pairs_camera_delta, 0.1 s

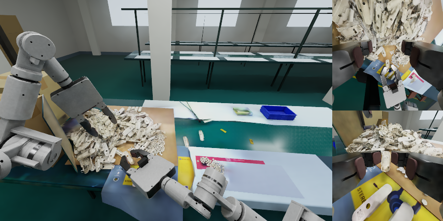R -200 242 729, -67 -11 73, 71 -37 60, 26. L -334 91 746, 20 68 70, 77 -55 32, 101. Base. Camera 662, 0 -83 -55

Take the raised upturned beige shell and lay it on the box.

R: position x=-4 y=-10 z=-5 rotation rx=+2.4 ry=-5.4 rz=-1.6 grip=-1 | L: rotation rx=-0.1 ry=+0.0 rz=+0.0 grip=-1 | base forward=+0 left=+0 turn_left=+0.0
